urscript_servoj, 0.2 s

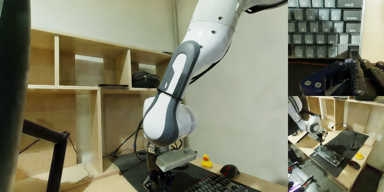R joints 8 24 1 -131 -3 156 12, 527 84 50, 0 0 -100, 5 100 0, 1. Camera 148 390 367, 82 -56 7, -56 -83 -5
servoj([0.1335, 0.4272, 0.0205, -2.2779, -0.0567, 2.7204, 0.2171])
rq_move(253)

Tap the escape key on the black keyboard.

servoj([0.1548, 0.3423, -0.0058, -2.3094, -0.0595, 2.6750, 0.2841])
rq_move(252)
